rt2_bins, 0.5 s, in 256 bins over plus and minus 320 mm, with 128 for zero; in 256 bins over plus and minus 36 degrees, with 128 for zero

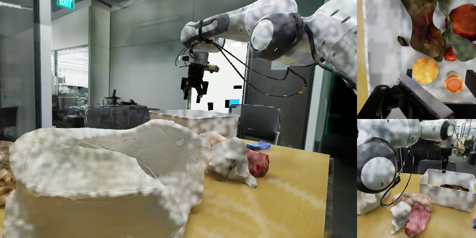R 735 -291 221, 14 -3 -99, -99 -4 -14, 75. Camera 74 472 254, 69 -71 -12, -71 -70 6

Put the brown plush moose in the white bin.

0 128 129 130 128 128 127 41
